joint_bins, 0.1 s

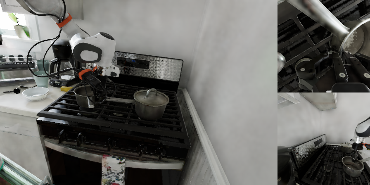R joints -1 4 -19 -137 23 139 -27, 470 -128 94, 5 25 -97, 18 95 25, 9. Camera -107 -603 480, 85 34 -41, 41 -91 10

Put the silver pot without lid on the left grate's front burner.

128 128 128 128 128 128 128 0
